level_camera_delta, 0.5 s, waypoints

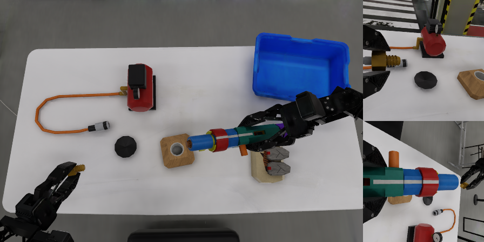R 162 647 137, -78 61 -16, -20 0 98, 46. L -307 697 53, 29 58 76, 3 79 -61, 33. Camera 849, -1 96 27, 100 1 0

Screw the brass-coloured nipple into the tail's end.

R500500500500500500489 L630438517559516522489
